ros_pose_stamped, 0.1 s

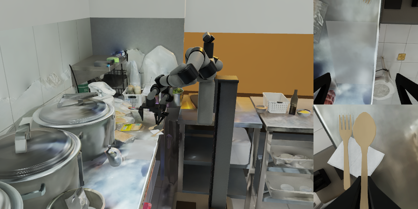R 296 -11 53, 20 36 -91, 89 -46 2, 9. L 307 196 168, 1 2 -100, -100 -4 -1, 89. Camera 19 1730 833, 15 -93 -34, -99 -16 0
right_pose: {position: {x: 0.2960, y: -0.0106, z: 0.0528}, orientation: {x: -0.833, y: -0.511, z: -0.185, w: 0.104}}
right_gripper: {position: 0.0086}
left_pose: {position: {x: 0.3068, y: 0.1961, z: 0.1679}, orientation: {x: -0.721, y: 0.692, z: 0.002, w: 0.011}}
left_gripper: {position: 0.0895}

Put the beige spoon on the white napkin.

right_pose: {position: {x: 0.2943, y: -0.0054, z: 0.0414}, orientation: {x: -0.832, y: -0.513, z: -0.185, w: 0.107}}
right_gripper: {position: 0.0054}
left_gripper: {position: 0.0893}
